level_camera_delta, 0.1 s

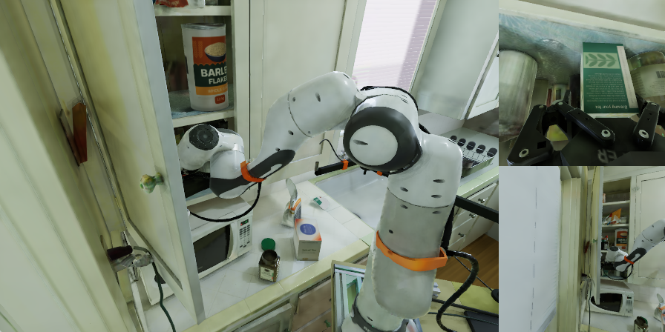R -263 497 755, -45 70 55, -78 -1 -63, 85. Camera 940, 0 51 86, 100 0 0

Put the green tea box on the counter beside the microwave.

R501499501501502499500
